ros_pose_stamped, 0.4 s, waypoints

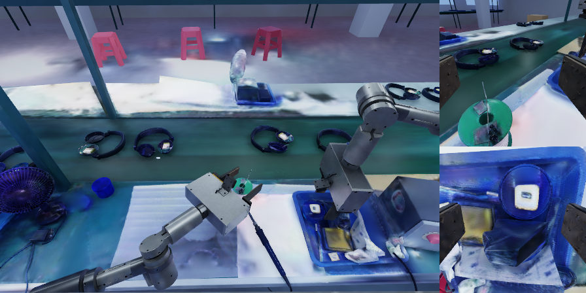R 410 -299 103, 1 0 -100, 100 -6 1, 78. L 459 -76 144, 68 -72 -15, -73 -69 1, 78. Base. Camera 81 0 623, 74 0 -68, 0 -100 0
right_pose: {position: {x: 0.4098, y: -0.2992, z: 0.1028}, orientation: {x: 0.729, y: 0.684, z: 0.003, w: 0.003}}
right_gripper: {position: 0.0780}
left_pose: {position: {x: 0.4585, y: -0.0756, z: 0.1444}, orientation: {x: 0.696, y: -0.298, z: 0.599, w: 0.261}}
left_gripper: {position: 0.0780}
base: {forward: 0.0000, left: 0.0000, turn_left: 0.000}

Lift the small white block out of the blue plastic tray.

right_pose: {position: {x: 0.4095, y: -0.2994, z: 0.1025}, orientation: {x: 0.729, y: 0.684, z: 0.003, w: 0.003}}
left_pose: {position: {x: 0.4585, y: -0.0755, z: 0.1443}, orientation: {x: 0.696, y: -0.299, z: 0.599, w: 0.261}}
base: {forward: 0.0171, left: -0.0089, turn_left: 0.000}
